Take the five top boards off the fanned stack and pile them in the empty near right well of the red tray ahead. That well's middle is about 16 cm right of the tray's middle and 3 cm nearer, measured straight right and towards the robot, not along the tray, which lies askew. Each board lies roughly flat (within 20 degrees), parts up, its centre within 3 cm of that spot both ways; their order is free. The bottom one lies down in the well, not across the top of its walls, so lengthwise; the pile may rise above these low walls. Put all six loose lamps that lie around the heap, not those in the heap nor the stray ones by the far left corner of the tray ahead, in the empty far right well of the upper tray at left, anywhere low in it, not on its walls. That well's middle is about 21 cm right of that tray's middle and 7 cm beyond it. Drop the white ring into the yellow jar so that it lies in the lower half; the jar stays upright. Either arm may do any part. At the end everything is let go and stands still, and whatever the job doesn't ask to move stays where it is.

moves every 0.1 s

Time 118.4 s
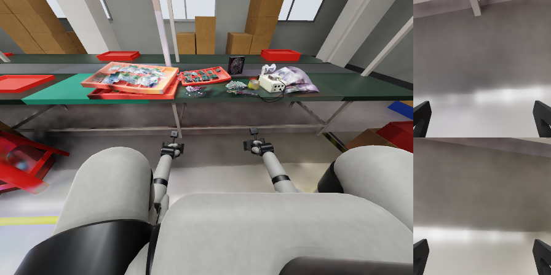C546 R581654388509566575598482504089e575602270 L445658384488567573598519499089e457603267

R500493500e500493500 L500493500e500493500
R502488498e500486499 L502485501e501486500
R502482498e500481499 L502479501e501480501
R502480499e500479499 L502477501e500478501
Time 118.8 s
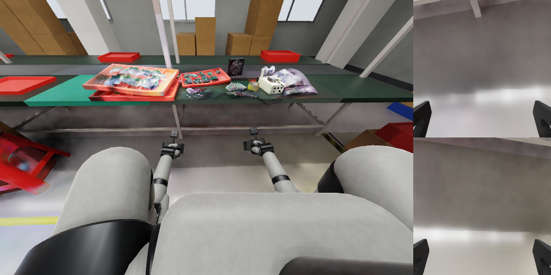C546 R578652387509566575598482504089e572600269 L443656383488567573598519499089e454601267

R502480499e500479499 L501477501e500478501
R501480498e500479499 L501477501e501478501
R501480498e500478499 L501477501e501478501
R501480498e500478499 L502477501e501478501
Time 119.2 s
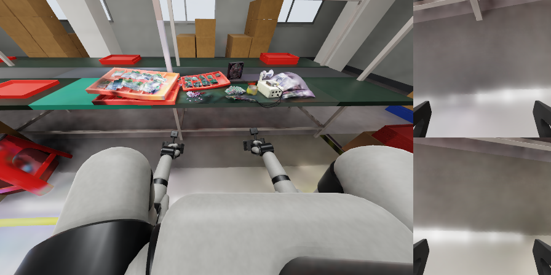C546 R576653391508566575598482505089e570601273 L440657386487567573598519500089e453602270

R501480499e500478499 L502476501e500478501
R502480499e500478499 L501476501e500478501
R502479499e500478499 L501477501e501478501
R502479499e500478499 L501477501e501478501
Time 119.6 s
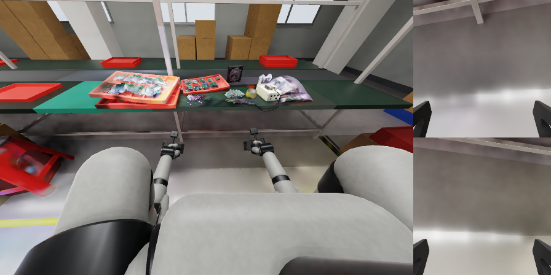C545 R582654387508566575598482505089e577602269 L447658382487567573598519500089e459603266

R501480498e500478499 L502477501e501478501
R501480498e500478499 L502477501e500478501
R502480498e500478499 L502477501e500478501
R502480499e500478499 L501477501e500478501
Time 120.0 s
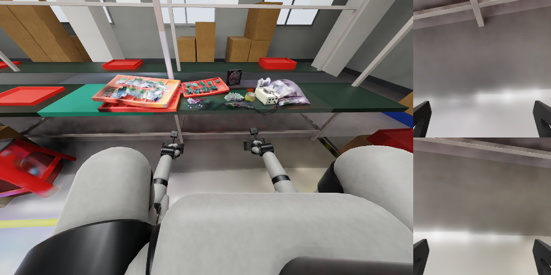C547 R576657385508566575598482506089e572605267 L440661379486567573598519501089e454606263

R502479499e500478499 L501477501e501478501
R501479499e500478499 L501477501e501478501
R501480498e500478499 L501477501e500478501
R502480498e500478499 L501476501e500478501
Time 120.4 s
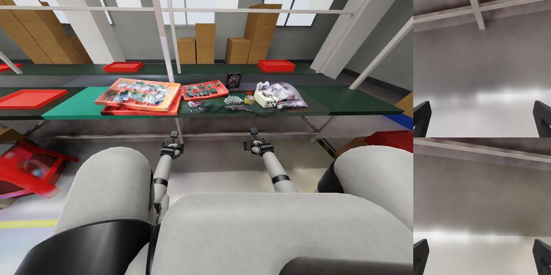C546 R580654385509566575598482504089e574602267 L445658381488567573598519499089e457604265

R502480499e500478499 L501476501e500478501
R501479499e500478499 L501477501e500478501
R501479498e500478499 L501477501e501478501
R502480498e500478499 L501477501e501478501
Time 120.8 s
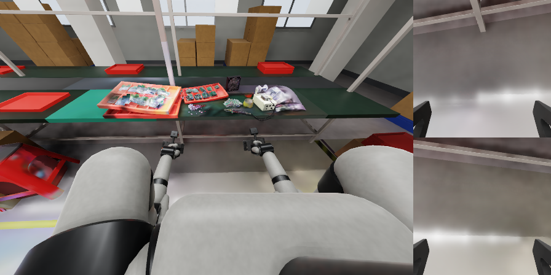C546 R581655386509566575598482504089e575603268 L446659382487567573598519499089e458604265

R502480499e500478499 L501477501e500478501
R501480499e500478499 L501477501e500478501
R502480498e500478499 L501477501e500478501
R502479498e500478499 L501476501e500478501
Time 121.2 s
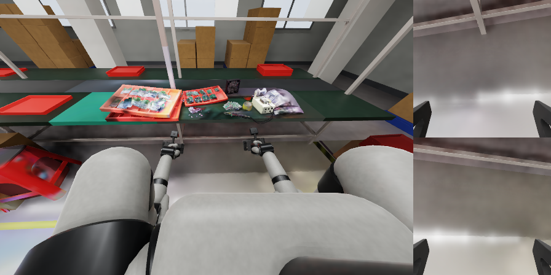C546 R579656392509566575598482504089e573604274 L444660387487567573598519499089e456605271

R501480498e500478499 L501476501e500478501
R501480498e500478499 L501477501e501478501
R502480499e500478499 L501477501e501478501
R502480499e500478499 L501477501e500478501
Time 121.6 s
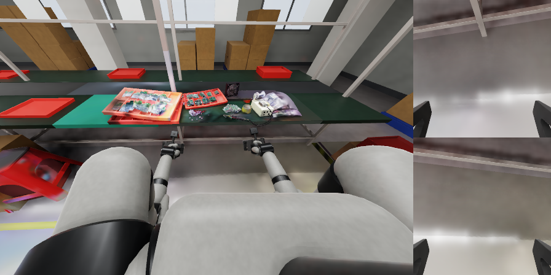C546 R581653388509566575598482504089e574601271 L445657384488567573598519499089e457602268

R502480498e500478499 L501477501e500478501
R502480498e500478499 L501477501e500478501
R501480498e500478499 L501477501e500478501
R501480498e500478499 L501476501e500478500
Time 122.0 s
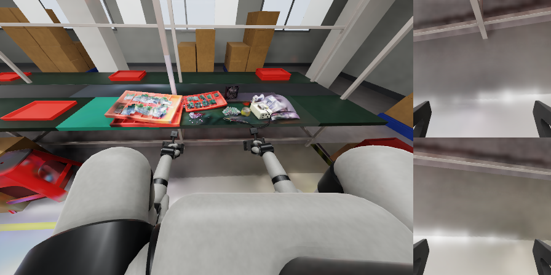C546 R582651387509566575598482504089e576600269 L446656383488567573598519499089e458601266

R502480499e500478499 L501477501e501478500
R502480499e500478499 L501477501e501478501
R502480498e500478499 L501477501e500478501
R501479498e500478499 L501477501e500478500
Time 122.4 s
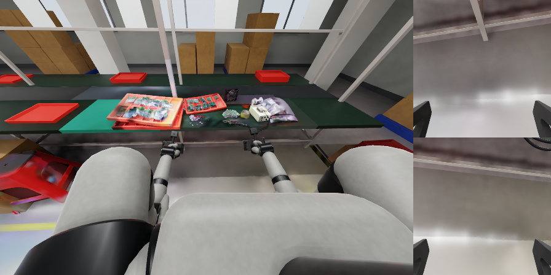C545 R578652388508566575598482505089e573601270 L443657382487567573598519500089e456602266

R501480498e500478499 L501477501e500478500
R502480499e500478499 L501476501e500478500
R502480499e500478499 L501477501e500478500
R501484498e500483499 L501482501e500482500
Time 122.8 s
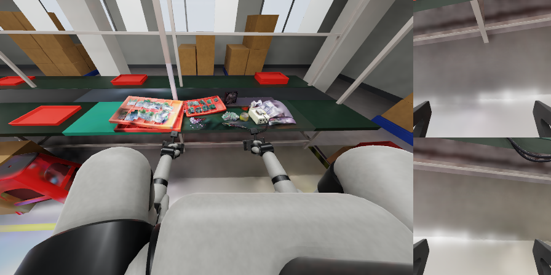C546 R584651383509565575598482504089e578600265 L448656379488567573598519499089e460602263

R501491498e500490499 L501488501e501489500
R501498498e499495499 L501494501e501494500
R502503497e499496500 L500497500e501496501
R502503497e499497500 L500498500e501496501
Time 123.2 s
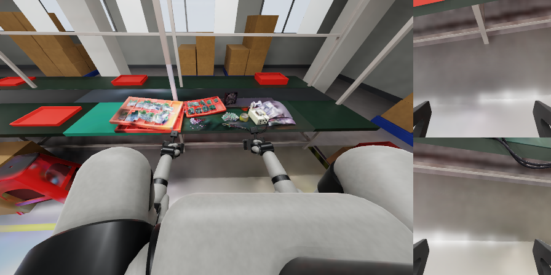C546 R579653387509565576598482503089e572603268 L444659383488567573598519498089e454604266

R502503497e499497499 L500497501e501496501
R502503497 L500497501
R501502497 L500497501
R501501498
hold
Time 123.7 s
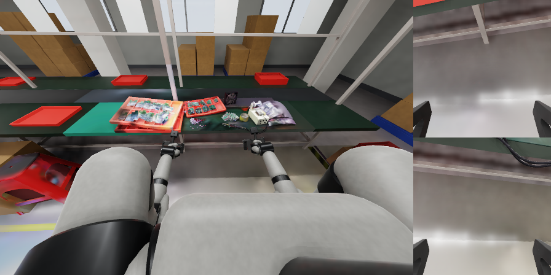C546 R579653386509565575598482503089e573603268 L444658383488567573598519498089e453604266

hold
R501487489493494499500 L502485490495510502500
R502474478487489499500 L504471481490519504500
R505463476486486498488 L501462478488524506460
R504462478487486497488 L500465476487524506460
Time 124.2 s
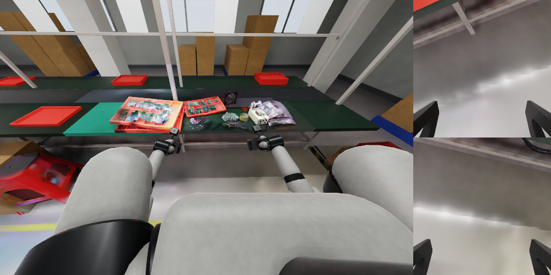C546 R580645377500578563597484520080e584599266 L446648375503577564593521471066e439598263

R503464477486485497493 L501463477488524506460
R503463477486485498500 L500463477488524506474
R505462477486486497500 L500463477488524506490
R505462477486486497500 L500462477488523506500
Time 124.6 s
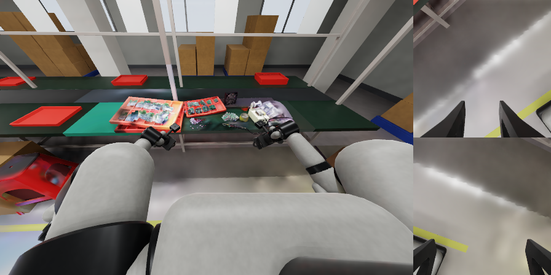C546 R580633366491590543590489542076e599585268 L448634366516587546576519438029e421581264

R504462476486486498500 L500462477487523506500
R506462477486486497500 L500462478487523506500
R507461477486486496500 L499460479488524506500
R506460477486486497500 L500458480489524506500
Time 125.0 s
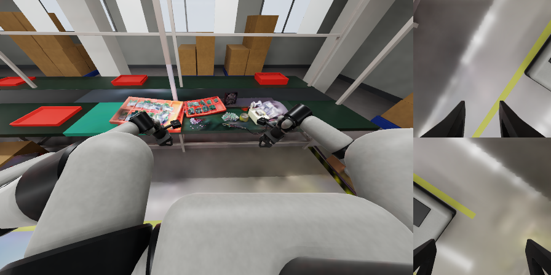C546 R580620355486597519579499561076e611565271 L450620355522595521550508413029e410558267

R506472489493492498500 L499459479489524506500
R505485500e505474502 L498459480490524507500
R501498502e501490501 L497474489495514505500
L498489499499504502500
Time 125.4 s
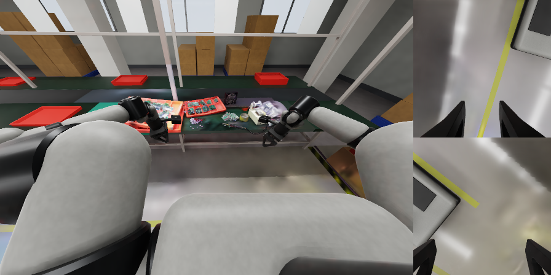C546 R581616352486598514577502564076e614554273 L450608349519598505526500404029e408543267

R502497503
R501497503
R499498501
R500498502
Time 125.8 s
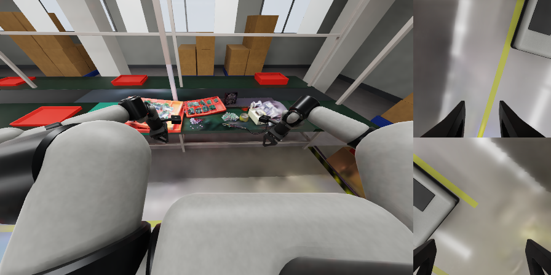C546 R582616353486598515577501564076e614554273 L450608349519598505526500403029e408542267

hold
hold
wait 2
B505500500
B510501500
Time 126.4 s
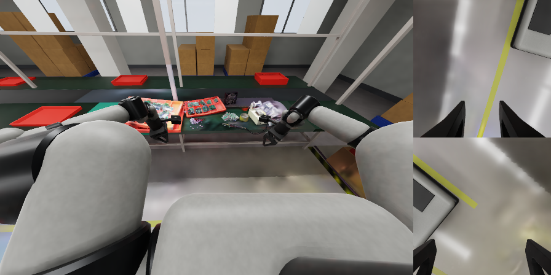C546 R582615353486598515576501564076e614553273 L450608349519598505526500403029e408543268

B515501500
B518502500
B519502501
B519502501
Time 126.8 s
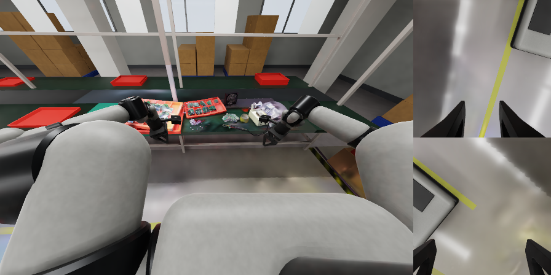C546 R583612355486598515575501566076e617550275 L451604348519598505528500404029e411539265

B519502501
B519502501
B519503501
B519503501
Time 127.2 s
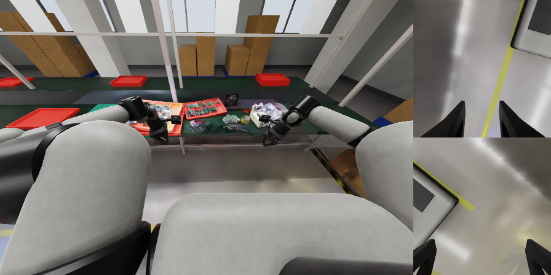C546 R582616354486598515575501566076e615553274 L450608348519598505528500404029e409543265

B519503501
B519502501
B519502501
B519502501
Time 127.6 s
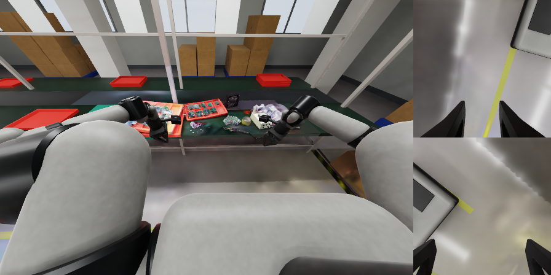C546 R584616352486598515576501565076e617554272 L452608347519598505527500404029e411543264

B518502501
B518503501
B518503501
B519503501
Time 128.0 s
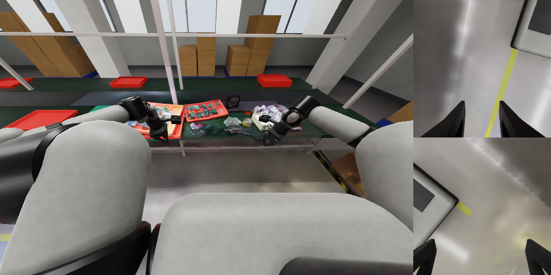C546 R585615355486598515576501565076e618553275 L453608350519598505527500404029e412542268

B519502501
B519502501
B519502501
B519502501
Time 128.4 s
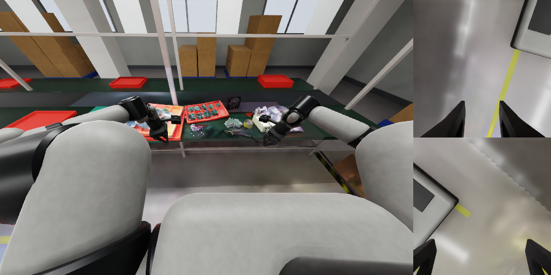C544 R584613358486598515576501565076e617551278 L452605353519598505527500404029e411540270

B519503501
B519503501
B519503501
B519502500
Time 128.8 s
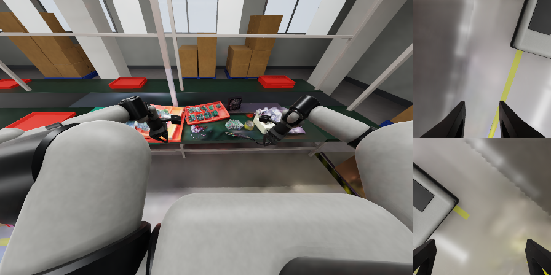C546 R583614356486598515576501565076e616552276 L451606350519598505527500404029e410541268

B519502500
B519502501
B519502501
B519503501
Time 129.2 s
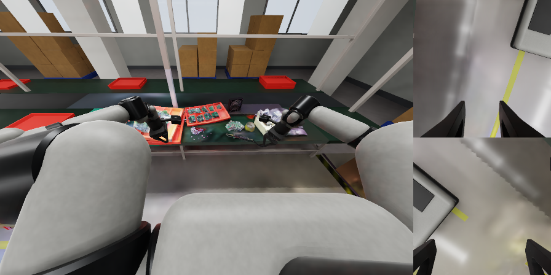C546 R584615355486598515576501565076e617553274 L452607349519598505527500404029e412542267

B518503501
B518503501
B518502501
B519502501
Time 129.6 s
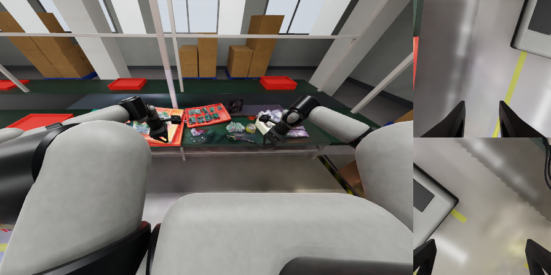C545 R583615356486598515575501566076e617553276 L451607349519598505528500404029e411542266

B519502501
B519502501
B519503501
B519503501
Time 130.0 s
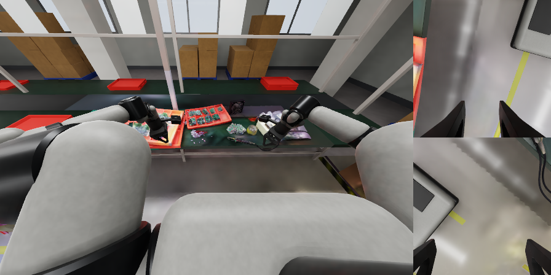C546 R585618356486598515576501565076e618556276 L452610350519598505527500404029e412545267

B519503501
B519502501
B519502501
B519502501
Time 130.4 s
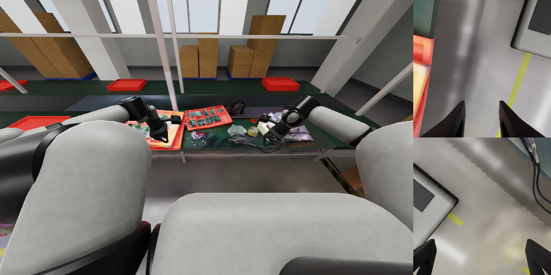C546 R586614354486598515576501565076e619552274 L454606349519598505527500404029e413541266

B519502501
B519503501
B519503501
B519503501
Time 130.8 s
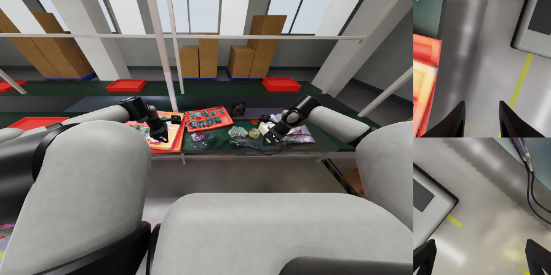C546 R581617358486598515576501565076e614555278 L449609353519598505527500404029e408544270

B519502501
B518502500
B518502501
B518502501
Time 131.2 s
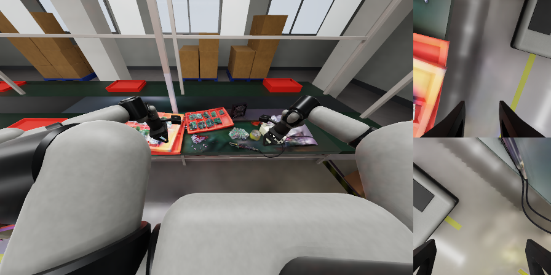C545 R582615357486598515576501565076e615553276 L450607351519598505527500404029e409542269

B519503501
B519503501
B519503501
B519502501
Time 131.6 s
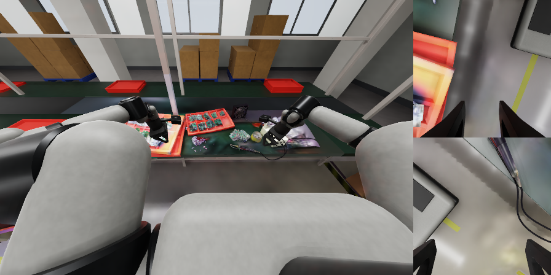C546 R581617357486598515576501566076e614555277 L449609351519598505527500404029e409544268

B519502501
B519502501
B519502501
B519503501
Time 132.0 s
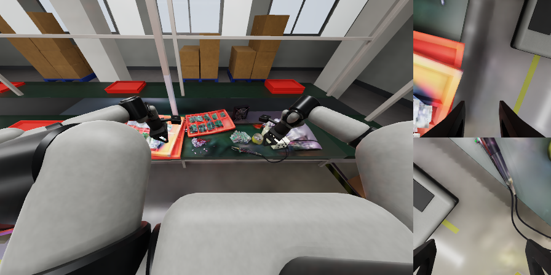C545 R584614356486598515576501565076e616552276 L452607351519598505527500404029e411541268

B519503501
B519503501
B519502501
B519502501
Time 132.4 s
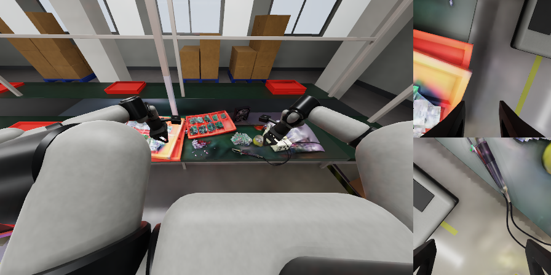C546 R582615353486598515576501565076e615553273 L450608349519598505527500404029e409542266

B519502501
B519502500
B519503501
B519503501
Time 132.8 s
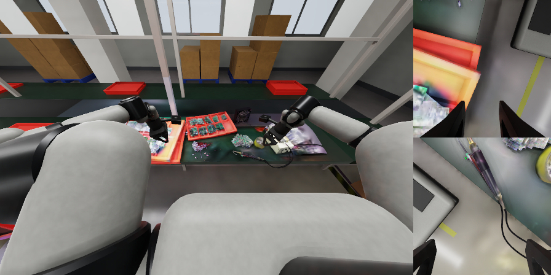C546 R583613355486598515576501565076e615551275 L451605351519598505526500404029e410540269

B518503501
B518502501
B518502501
B519502501
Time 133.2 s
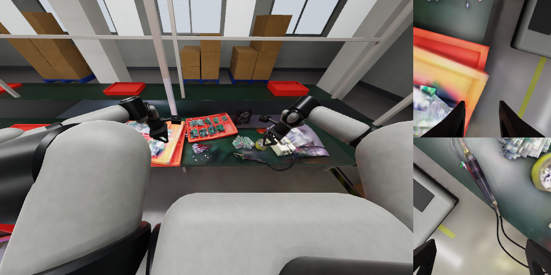C546 R584619356486598515575501566076e617557276 L452611349519598505528500404029e412546266

B519502501
B519502501
B519502501
B519503501
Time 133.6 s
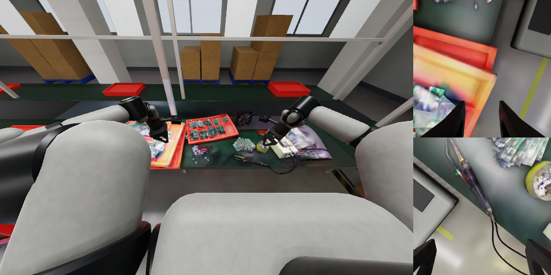C546 R585615357486598515575501566076e618553277 L453608351519598505528500404029e412543268

B519503501
B519503501
B519502501
B519502501
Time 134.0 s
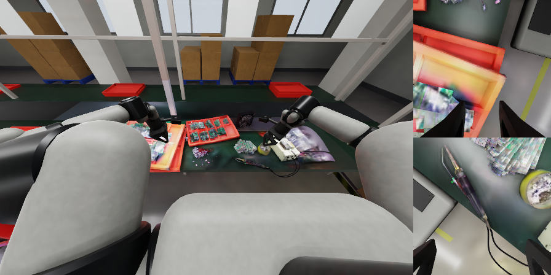C546 R581615356486598515576501565076e614553276 L449608350519598505527500404029e408543267

B519502501
B519502501
B519503501
B519503501
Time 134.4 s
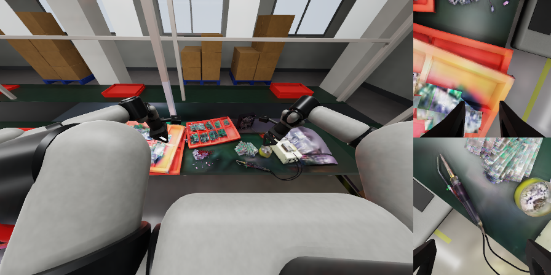C546 R582619356486598515576501566076e615557276 L450611350519598505528500404029e409546267

B518503500
B518502501
B518502501
B519502501
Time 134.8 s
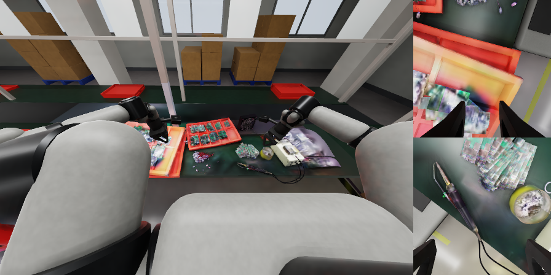C545 R586613352486598515576501565076e618551272 L454605347519598505527500404029e413540265

B519502501
B519503501
B519503501
B519503501
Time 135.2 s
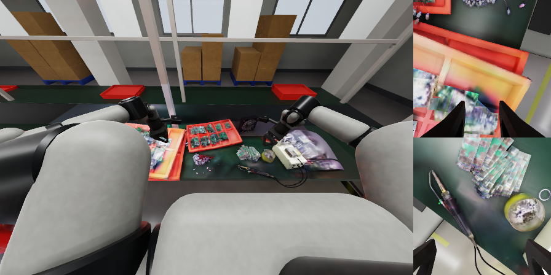C546 R585619355486598515576501565076e618557274 L453612350519598505527500404029e412546267

B519502501
B519502501
B519502501
B519502501
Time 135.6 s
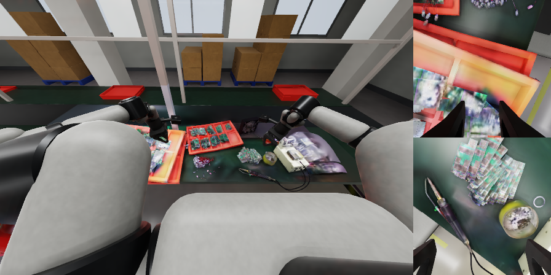C546 R584617355486598515575501566076e617555274 L452610348519598505528500404029e412545266

B519503501
B519503501
B519503501
B519502501
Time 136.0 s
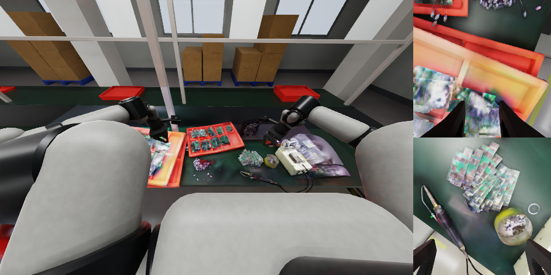C546 R581616352486598515576501565076e613554272 L449609347519598505526500404029e408544265

B519502501
B519502501
B518502501
B518502501
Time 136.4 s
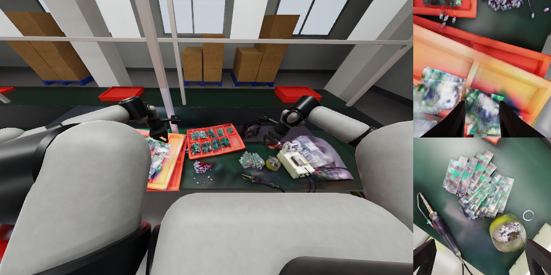C546 R584615355486598515576501565076e616553275 L451607350519598505527500404029e410542267

B518502501
B519503500
B519503501
B519503501
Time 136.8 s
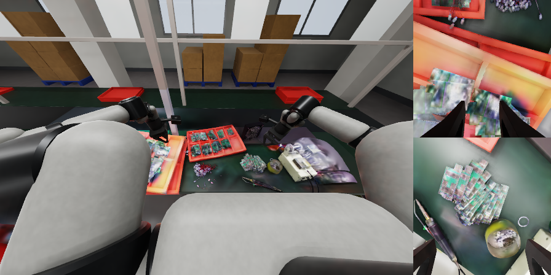C546 R581615357486598515575501566076e614553277 L449608350519598505528500404029e409543268

B519502501
B519502501
B519502501
B519502501
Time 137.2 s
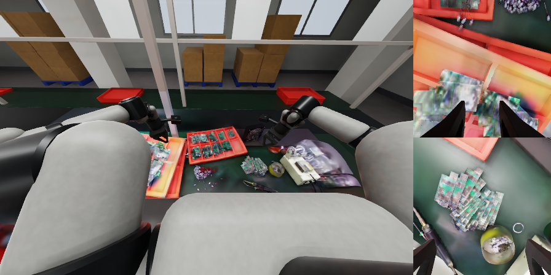C546 R583618355486598515576501565076e616556275 L451610350519598505527500404029e410545267

B519503501
B519503501
B519503501
B514502501
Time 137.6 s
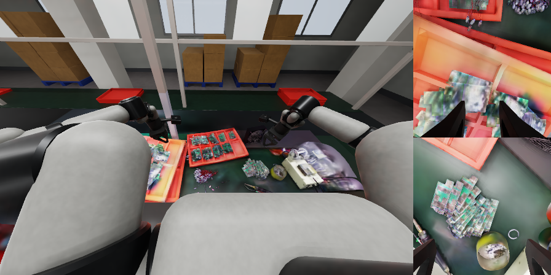C546 R586615355486598515576501565076e618553274 L453607349519598505527500404029e413542267

B509501500
hold
hold
hold
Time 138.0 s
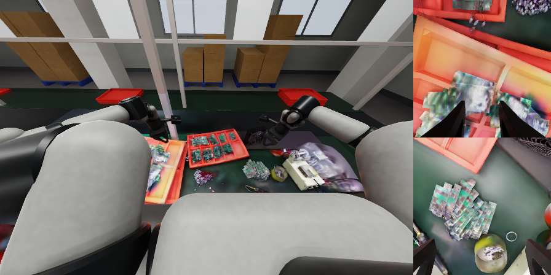C546 R584615355486598515576501565076e616553274 L452608349519598505527500404029e411542267

hold
R491511493500487497500
R483524485499474495500
R479531479497468495500
R482528482498468494500
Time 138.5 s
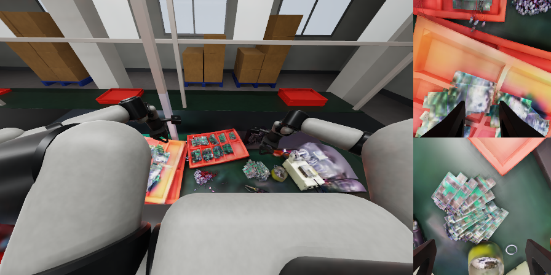C546 R577626349488599509548498588076e617549274 L452608349519598505527500404029e411542267

R483524486500469494500
R482527484499469494500
R482530483498469494500
R479530483498469495500
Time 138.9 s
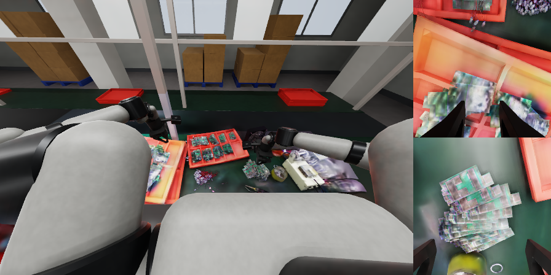C546 R571638342495600503505497600076e615549274 L452608349519598505527500404029e411542267

R479524487498468495500
R483520489498468495500
R487519492499480497500
R488521493500492499500
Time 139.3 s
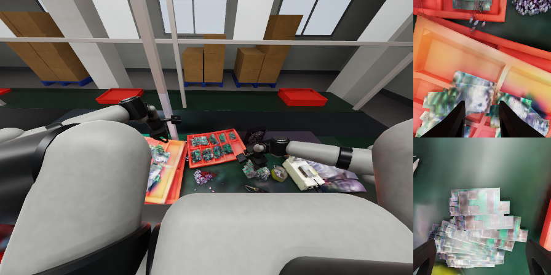C546 R565646338500600501471499596076e613552276 L452608349519598505527500404029e411542267

R491526494
R493531493
R495528495
R495523496
